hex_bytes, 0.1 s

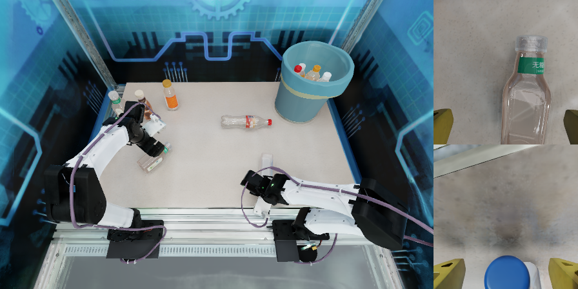R 191 827 274, 12 90 41, -96 0 28, 62. L -276 738 435, 4 95 32, 78 17 -60, 85. Camera 852, 0 86 50, 100 1 0

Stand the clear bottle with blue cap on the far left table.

800800800800800800550800800800800800800166
